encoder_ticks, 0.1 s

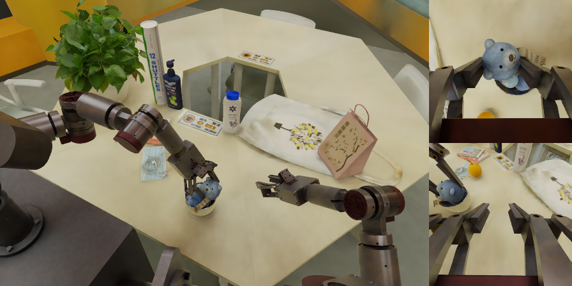R joints 131 -48 -98 -96 75 82 -21, 461 -216 146, 40 63 -67, 85 -53 0, 37. L joints 8 98 -11 -71 -66 74 11, 382 -55 105, 19 -36 -91, -94 22 -28, 55. Camera -93 -320 897, 61 32 -73, 46 -89 0
3537,1507,934,957,2897,2986,1807,37,2140,3165,1924,1244,1302,2887,2171,55

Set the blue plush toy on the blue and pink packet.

3537,1507,934,957,2897,2986,1807,38,2093,3159,1889,1227,1273,2925,2167,36
